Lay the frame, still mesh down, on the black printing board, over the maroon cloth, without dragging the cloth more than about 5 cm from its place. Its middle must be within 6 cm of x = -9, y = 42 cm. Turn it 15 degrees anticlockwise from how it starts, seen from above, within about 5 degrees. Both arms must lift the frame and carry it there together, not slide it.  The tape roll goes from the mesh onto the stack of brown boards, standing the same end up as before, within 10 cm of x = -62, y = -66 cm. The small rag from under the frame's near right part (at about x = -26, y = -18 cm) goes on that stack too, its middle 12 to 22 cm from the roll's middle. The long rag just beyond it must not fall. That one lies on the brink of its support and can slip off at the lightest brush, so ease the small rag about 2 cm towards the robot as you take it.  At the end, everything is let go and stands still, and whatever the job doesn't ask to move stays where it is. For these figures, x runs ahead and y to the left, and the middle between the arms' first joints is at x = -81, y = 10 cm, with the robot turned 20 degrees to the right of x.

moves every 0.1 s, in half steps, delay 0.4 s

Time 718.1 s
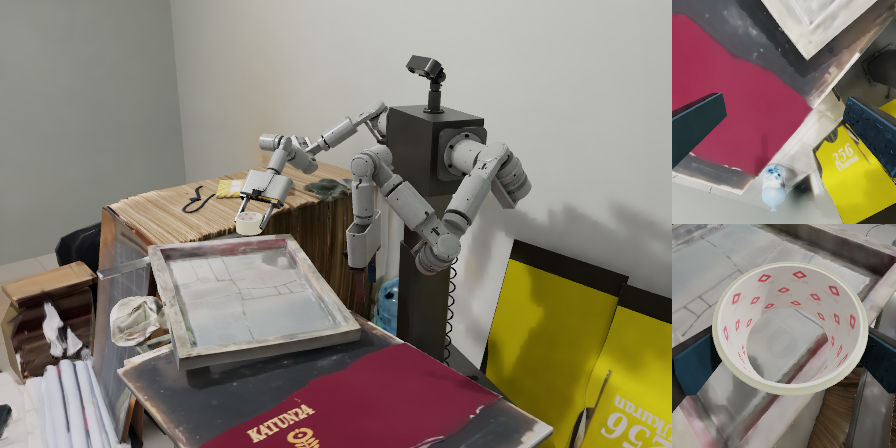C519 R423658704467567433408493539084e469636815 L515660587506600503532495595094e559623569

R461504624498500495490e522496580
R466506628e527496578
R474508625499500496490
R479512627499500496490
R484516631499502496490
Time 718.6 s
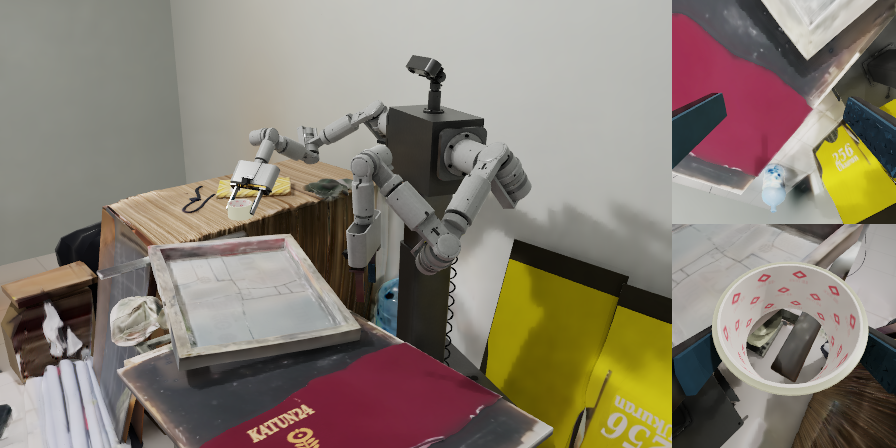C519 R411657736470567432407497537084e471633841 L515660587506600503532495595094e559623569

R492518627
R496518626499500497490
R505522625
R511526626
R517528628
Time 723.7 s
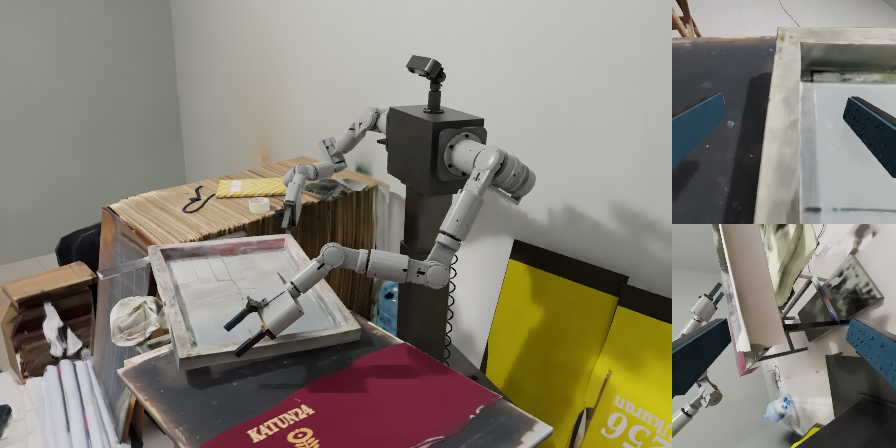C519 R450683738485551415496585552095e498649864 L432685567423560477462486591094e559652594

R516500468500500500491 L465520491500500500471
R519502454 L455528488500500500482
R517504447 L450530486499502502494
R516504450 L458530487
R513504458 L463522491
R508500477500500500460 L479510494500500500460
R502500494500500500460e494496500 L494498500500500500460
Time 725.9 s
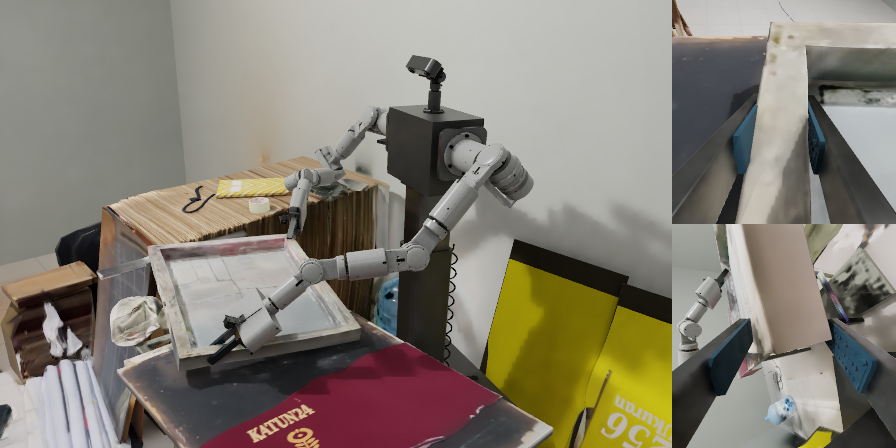C519 R455684723485551415496585552058e496655852 L418693563423560477462486591028e547641597

R514490439499494497490 L553484430498492499490
R518498428499492497490e477506436 L568500418501490498490
R518500421498490499490e477506430 L575502412501490498490
R521500420500490500490 L577504413500492500490
R523500419501490498490 L577504413500492500490
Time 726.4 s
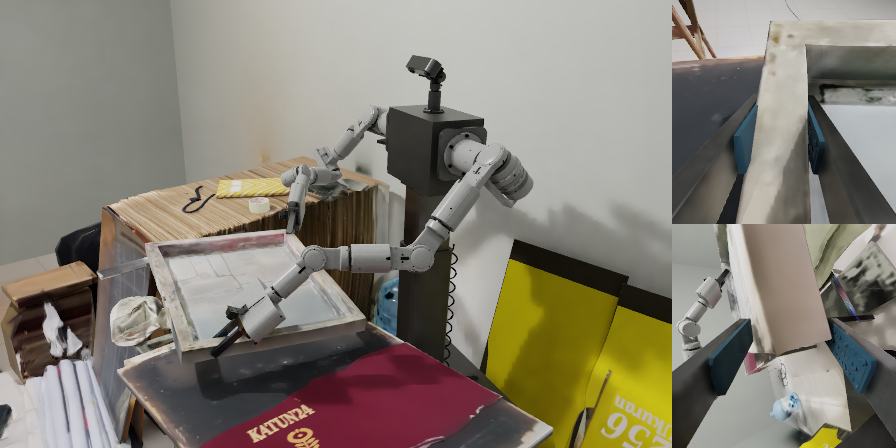C519 R456677716488549414496587550058e492655846 L424684554426562473459490591028e550640591

R528502419499492497490 L576502415499490497490
R531502420498492499490 L575502417498492499490
R533504421499492497490 L575502417500492500490
R534502419499492497490 L574502421500492500490
R536504419499494497490 L575500419498494499490
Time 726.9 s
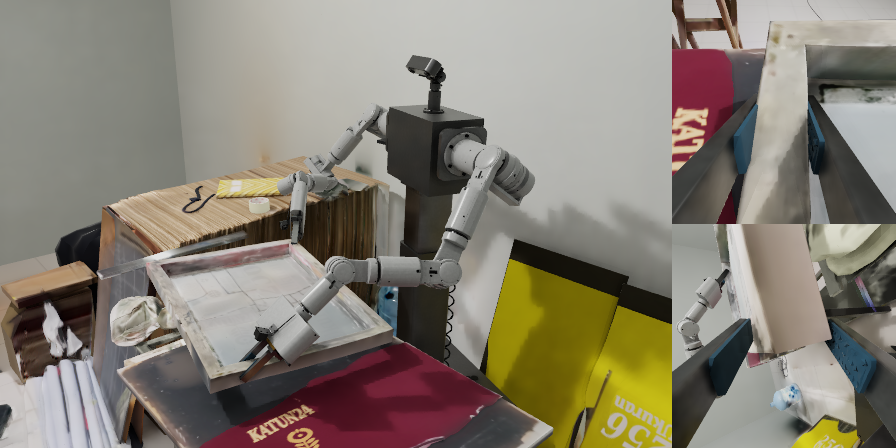C519 R462678695497549413493587549058e488657827 L444686531430563467451491587028e565644580

R537504422499494497490 L574500421498494499490
R540504419499494497490 L573498422498494499490
R540504421499494497490e528500423 L574498421499494497490
R542502420497494497490e531498422 L574498421499494497490
R542506422499494497490 L571498424498494499490
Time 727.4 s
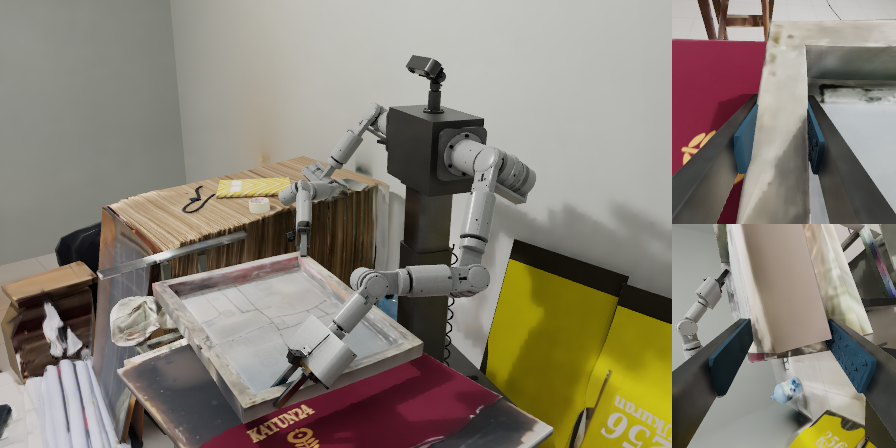C519 R471680674504549413491587548058e489658807 L465687509433564462445492583028e580643570

R542504422498494499490 L571498424500494500490
R540502421498494499490 L573500422500494500490
R538506426499496497490 L566500430
R533506433499496497490 L559502438498496499490
R524518453 L542514456
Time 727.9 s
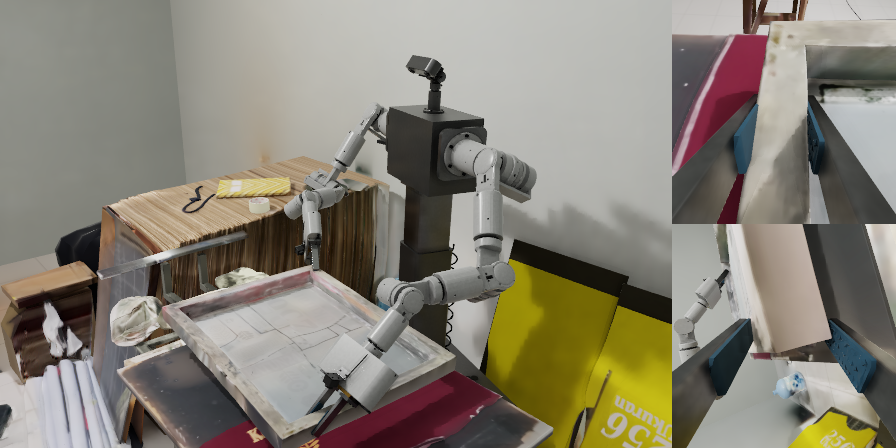C519 R481683653510548413490588547058e495657787 L485687488437565457440494580028e591638563

R515528469 L525528473500498500490
R507532486 L509532488
R501534496 L499532497
R500528500 L497526501
R498520499e496496499 L497520501
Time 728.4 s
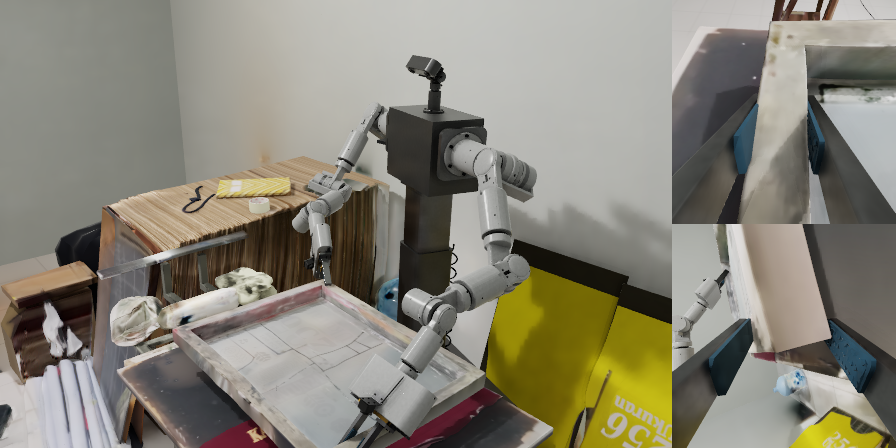C519 R490687637513547413488588546058e501652772 L501690471439565454437495577028e596633558

R498510499e492494499 L496508501
hold
L498496499
hold
hold
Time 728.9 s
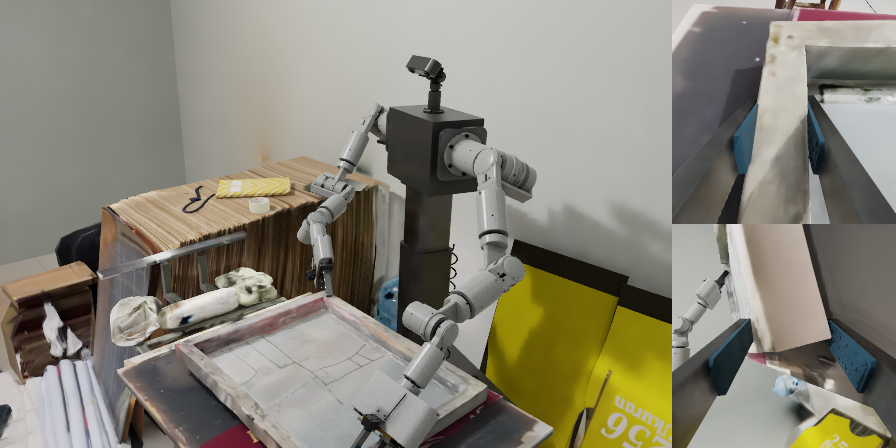C519 R490694636514547413489588546058e504652770 L502698470440565454436495577028e594634559

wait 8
R499494497498500499514
R499490496498500499509
R497494514500500500505 L497498501
R494498534
R492500546
R489500553 L500498500
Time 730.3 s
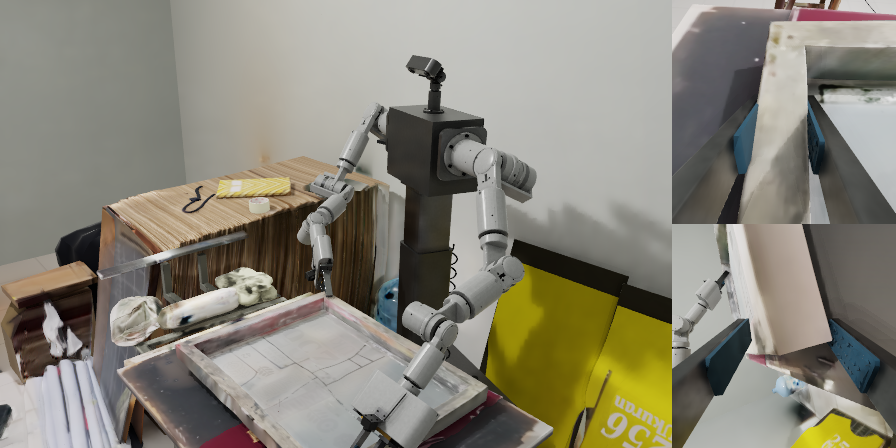C519 R490694636514547413489588546064e503652771 L501698471439565454437496577028e594634559

R489500553 L500498500501498503529
R490498550e477512551 L498500499500498500528
R497500526e483504528 L500500500497502497522
R498502506 L502502501498502499509
hold
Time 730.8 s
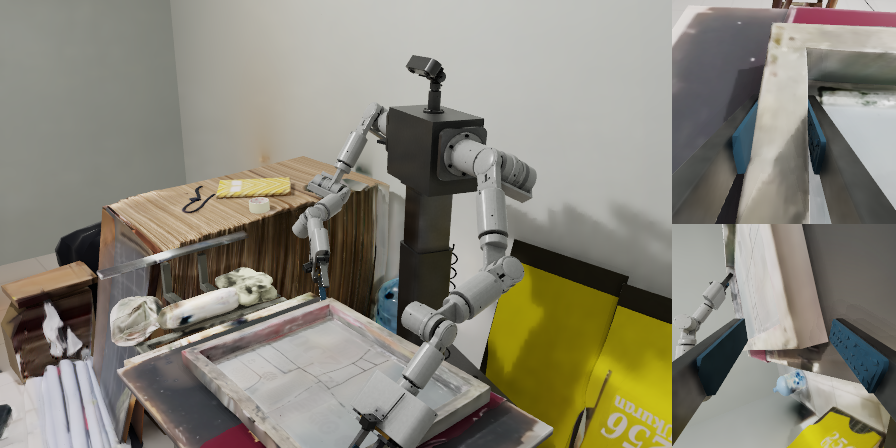C519 R487691645513546412489589545067e500656780 L501698471439565454437495577031e594634560

hold
hold
hold
R494496517500506500500 L507486505
R489494534500510500500 L514472509
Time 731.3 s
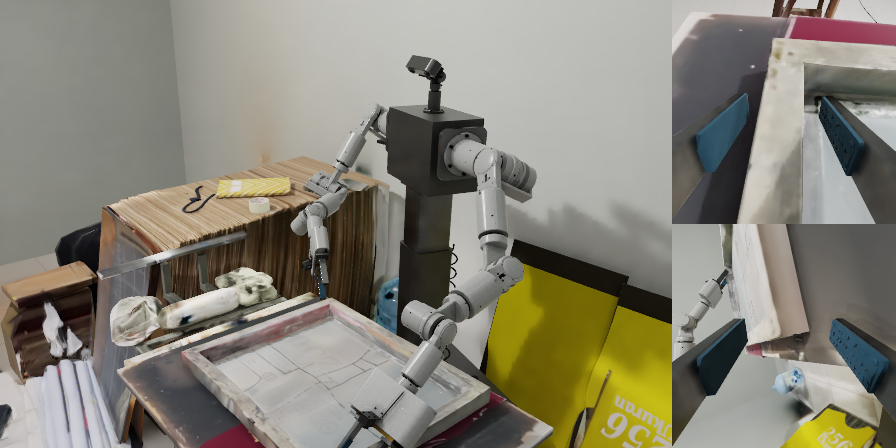C519 R487693651513547413489588546067e497658788 L500696471438564454437494577056e595634560

R480492565500520500500 L519458513
R471490590500530500500 L524450517
R463492606501534503500 L526444516501500498538
R456494614502538501500 L524438515501500498538
R446498612501538503528 L517448511498500499527
R440508606503540499528 L514464509498500499514
R428514597503540499517 L507482505
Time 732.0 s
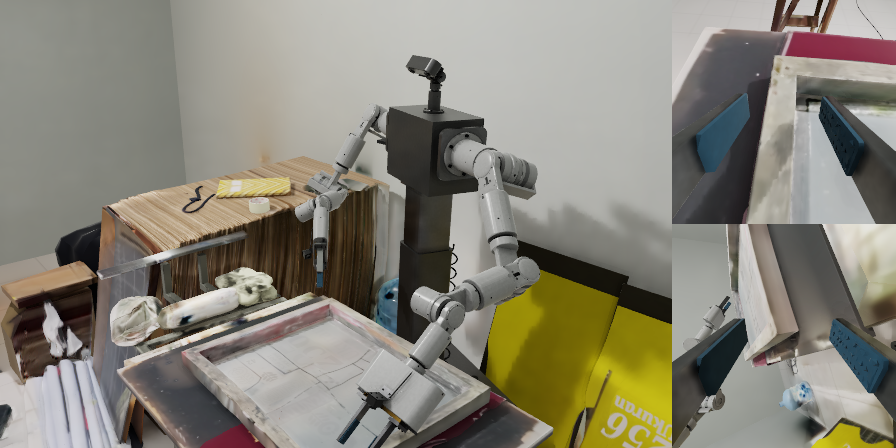C519 R482688666497546411499589546067e499664803 L504686474438564454437494577061e604635559

R420522590500538500500
R412528578500538500500
R408536571501536498500
R413534562501532498500
R420532556500530500500
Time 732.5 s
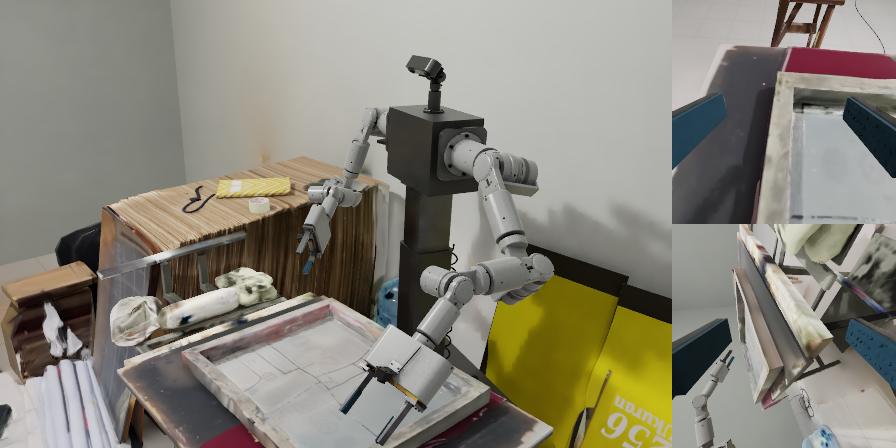C519 R466688693465546418517589543094e513672820 L508675477438563454437494577094e610632558

R441522540500522500500
R463514525501514498500
R483506511500508500500
R497502503
hold
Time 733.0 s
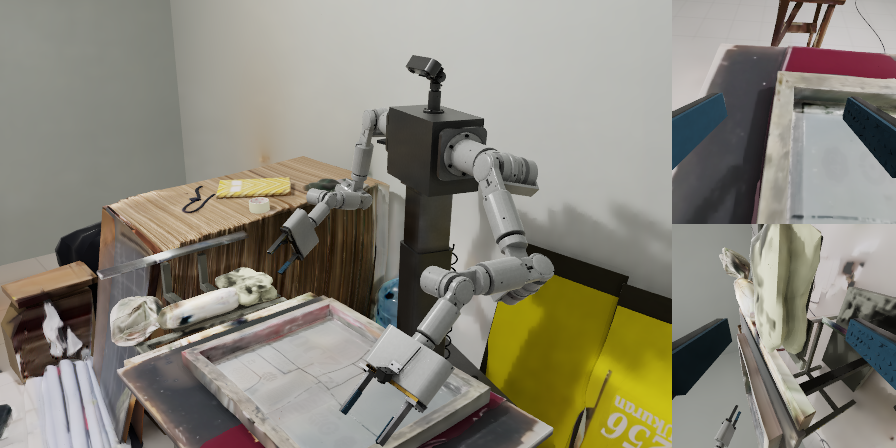C519 R442696711442546433529589536094e523675822 L508675477438563454437494577094e610632558

hold
hold
R491508490
R482516479
R474522467
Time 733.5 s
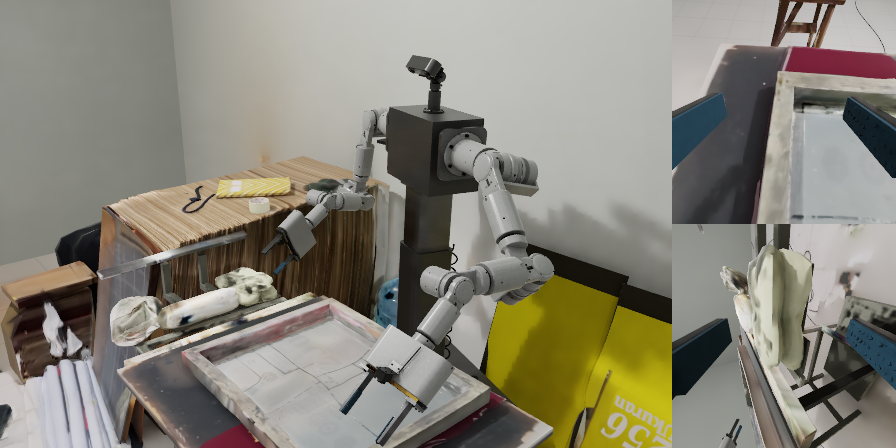C519 R439698713438546436531589534094e525676820 L508675477438563454437494577094e610632558

R466526458
R467526462
R469520467
R479516477
R485510482
R493504491500500500460
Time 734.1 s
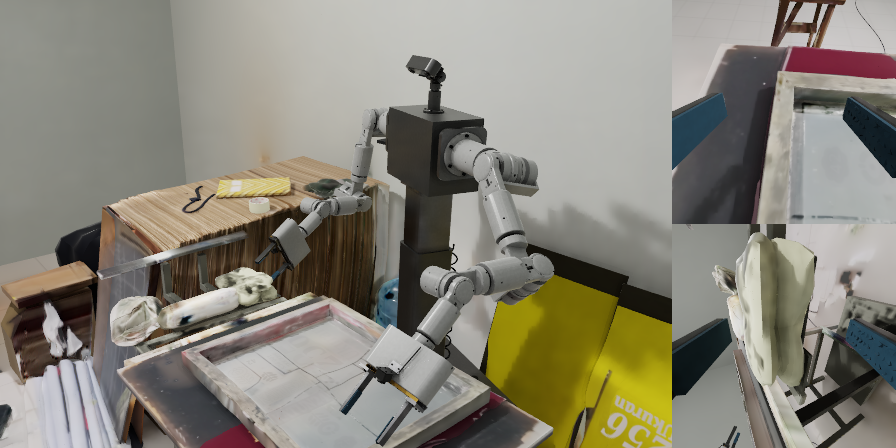C519 R433704706438547437532588534094e521675814 L508675477438563454437494577094e610632558

R499500497500500500460
R500500500500500500460
R500500500500500500460
R500500500500498500460
R500502500501498498460
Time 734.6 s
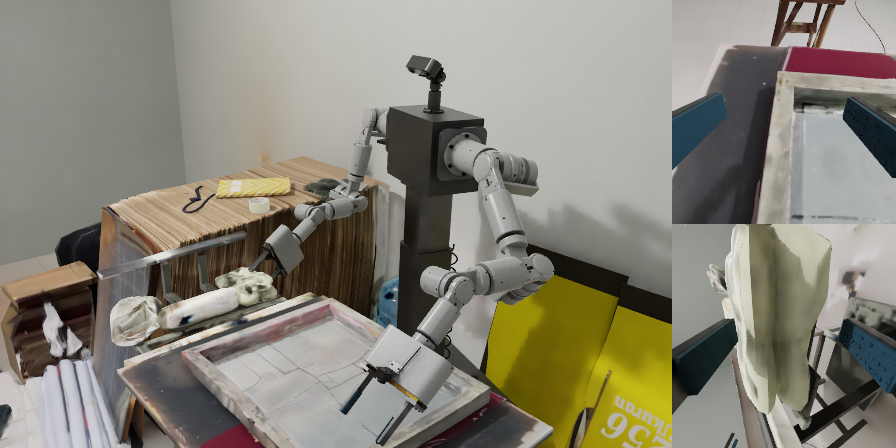C519 R428707702438547437532589534077e517674809 L508675477438563454437494577094e610632558

R499500502500500500460
R502500501500500500460
R500500500500500500460
hold
hold
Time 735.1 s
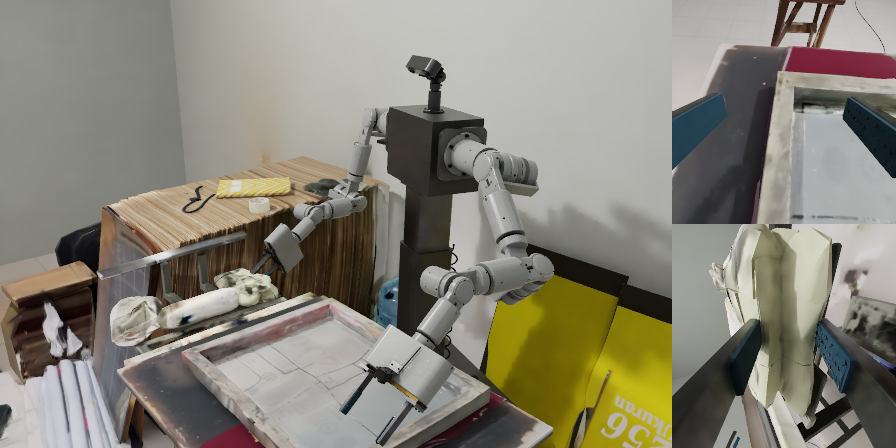C519 R428706701438546436531589534042e517674809 L508675477438563454437494577094e610632558

hold
hold
hold
R510498508
R518496515
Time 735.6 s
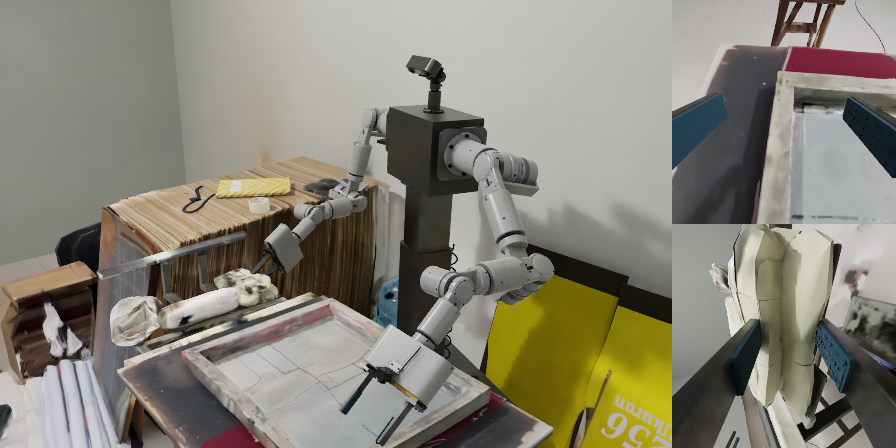C519 R428706701438546436531589534042e517674809 L508675477438563454437494577094e610632558

R522490516
R521486518497498501490
R509458510492494505490
R501430504488490509490
R497410503487488512490
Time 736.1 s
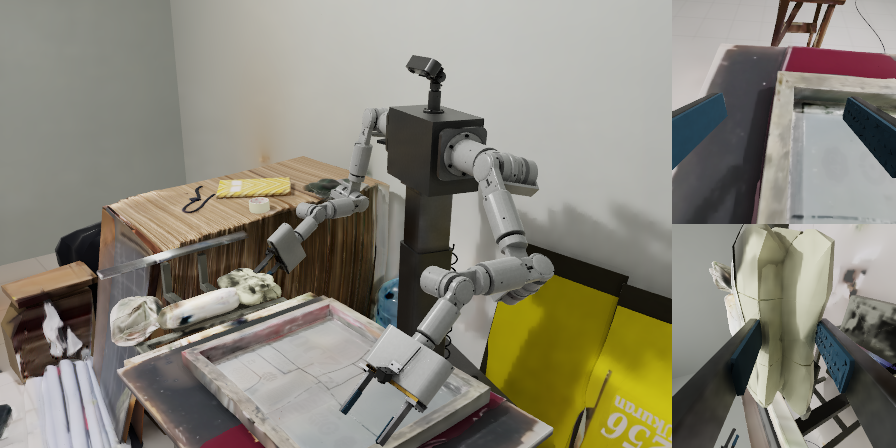C519 R431705703439546436531589534041e518674811 L508675477438563454437494577094e610632558

R495398502484486513490
R490396505483486513490
R485396512483486513490
R477400523485486512490
R467404533488488510490
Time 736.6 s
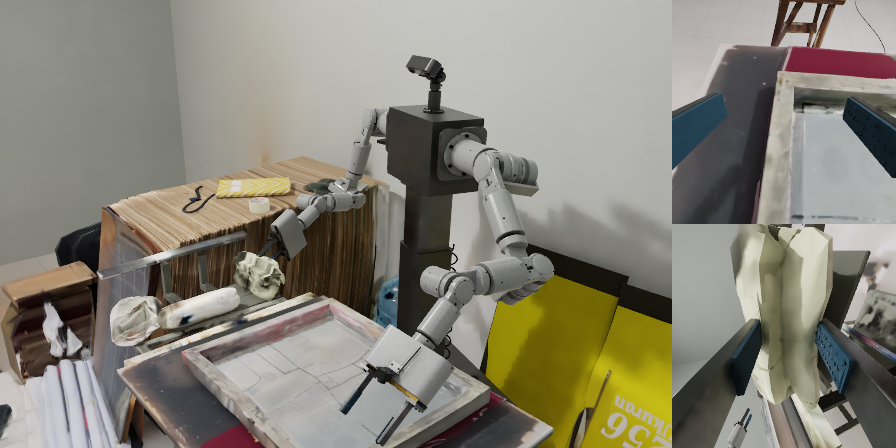C519 R433690705441536428523593528041e514673822 L508675477438563454437494577094e610632558

R449406552491490507490
R437408566493490506490
R429416578497492503490
R422424584497494501490
R418436596501498498490
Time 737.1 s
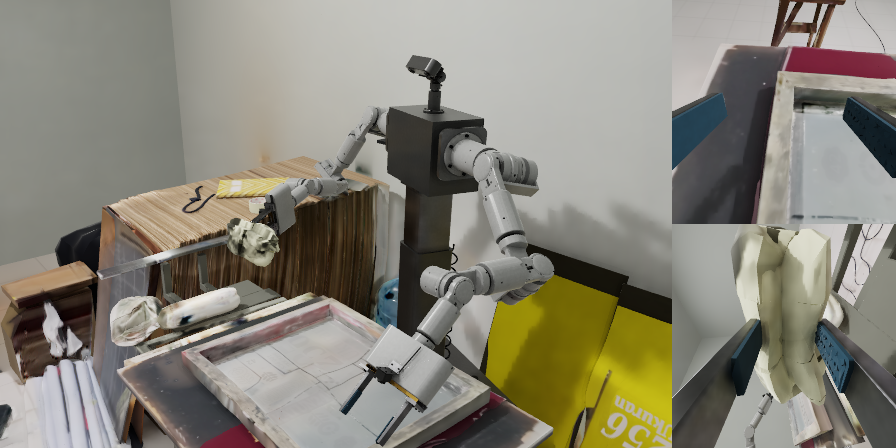C519 R427662711449519416510598516041e497660839 L508675477438563454437494577094e610632558

R410440607
R420464607502502494490
R427478607505504491490
R432494611510508491490
R433506614512510491490
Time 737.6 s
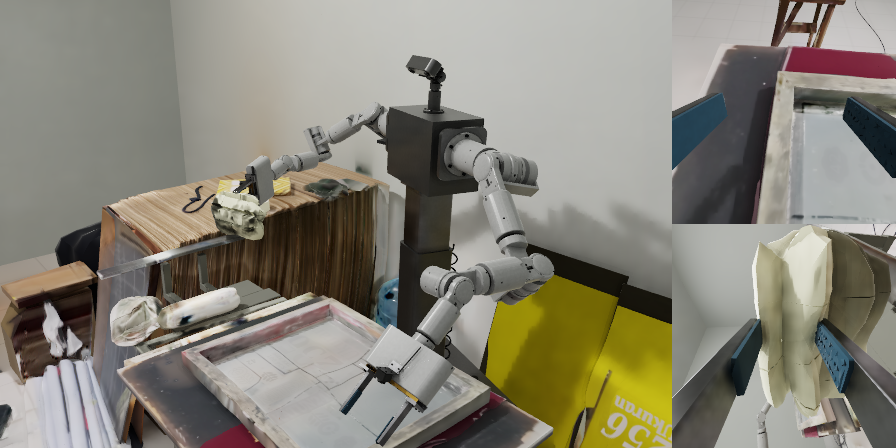C519 R407642732454517413506599516041e482635859 L508675477438563454437494577094e610632558

R436516617514510492490e503476522
R438522616514512490490
R441528615514512490490
R441528615514512490490
R439526614515514488490
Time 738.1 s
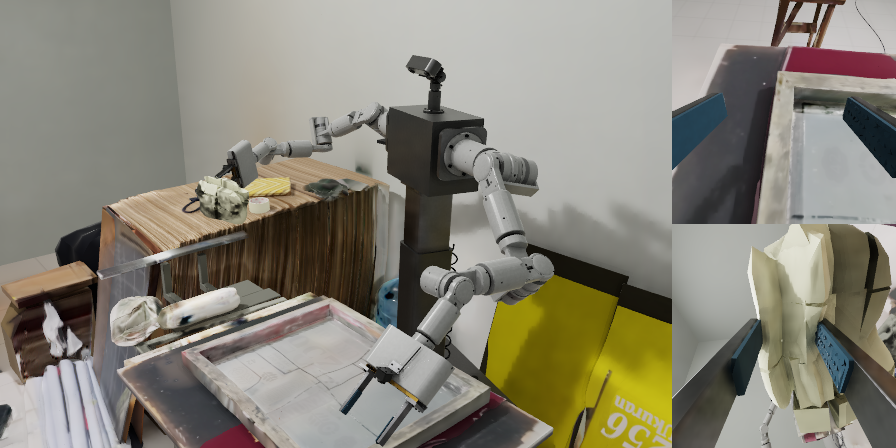C519 R388640762451528418515596523041e483628867 L508675477438563454437494577094e610632558

R440526612516514491490
R448534613514512492490
R458538610512510491490
R479550597509508493490
R500558581506506496490
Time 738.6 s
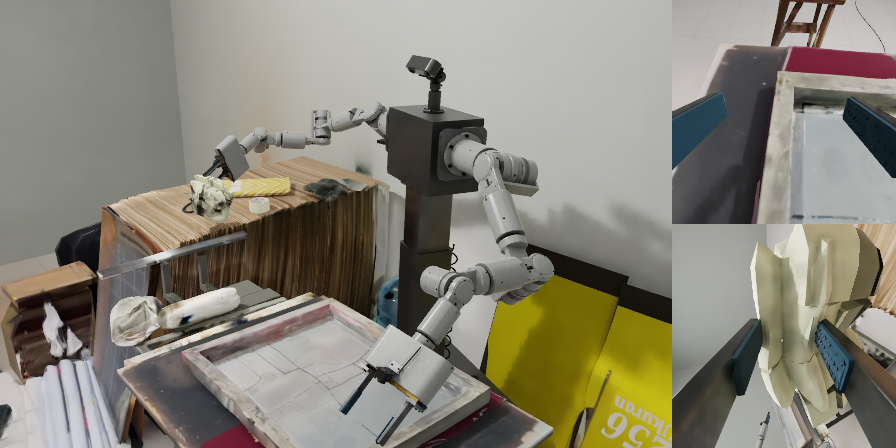C519 R371648795444544429528590534041e481622869 L508675477438563454437494577094e610632558

R518566566
R531574560e525536513
R533566550e527534512
R534564547
R532556540
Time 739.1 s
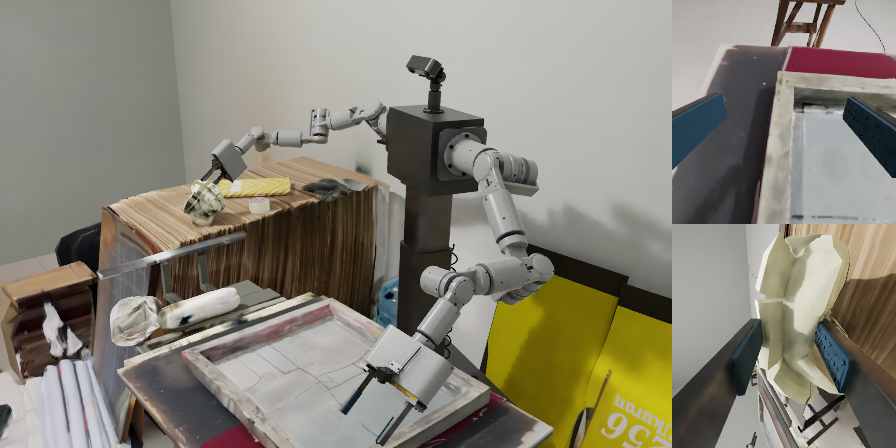C519 R365661820442553438534585540041e480620868 L508675477438563454437494577094e610632558

R532548535
R532546535
R533546533
R528540527
R523534523
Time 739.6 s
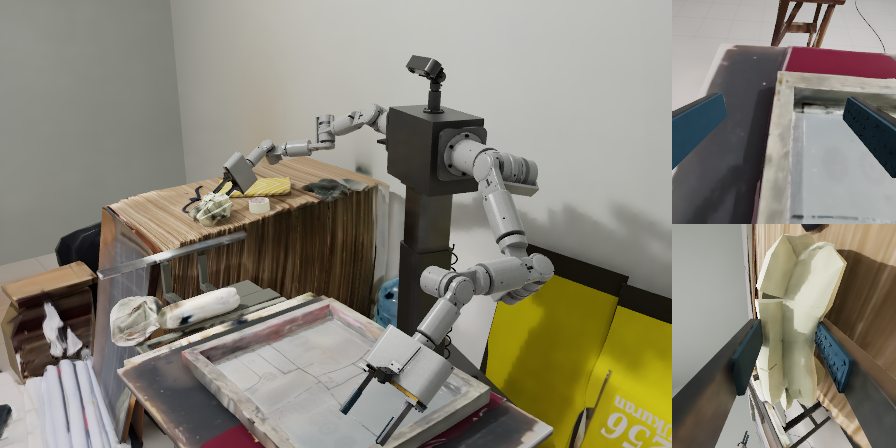C519 R374677833442553438535585540041e487627872 L508675477438563454437494577094e610632558

R512516513
R503504503
hold
hold
hold
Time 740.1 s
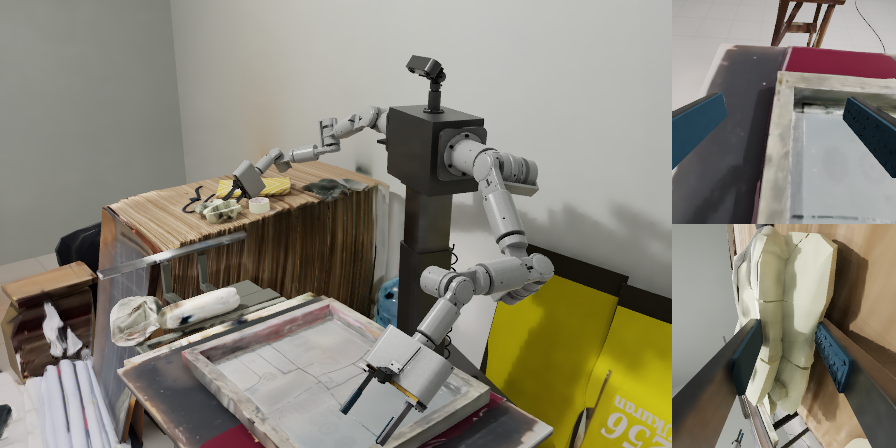C519 R381687840442553438535585540041e492631875 L508675477438563454437494577094e610632558

R497494497500500500514
R494488493500500500514
R506492507500500500510
R518498520
R526494529
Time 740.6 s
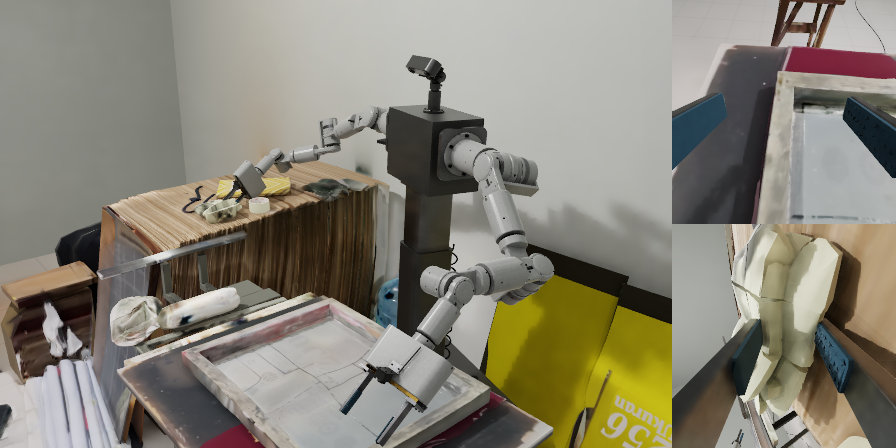C519 R381687841442553438535585540042e492631875 L508675477438563454437494577094e610632558

R529488532
R522460527
R518436520
R512426513501496498540
R507424509501494498540
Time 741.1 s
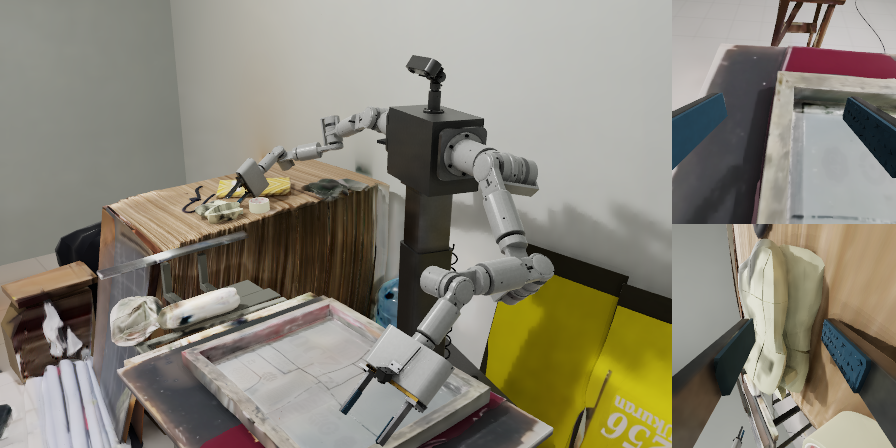C519 R385685844442553438535585540054e495628879 L508675477438563454437494577094e610632558

R501440503500496500529
R499458502500498500516
R500480500
R499496502
hold
